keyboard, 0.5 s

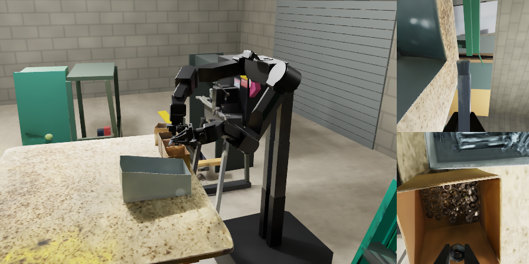R -107 659 1652, -5 99 -14, -98 -8 -16, 11. L -106 576 1479, -98 20 -1, -20 -98 1, 9. Camera 817, 0 34 94, 100 0 0

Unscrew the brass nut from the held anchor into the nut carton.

R> a1 f76 s2 i1 l1 x11 L> x9
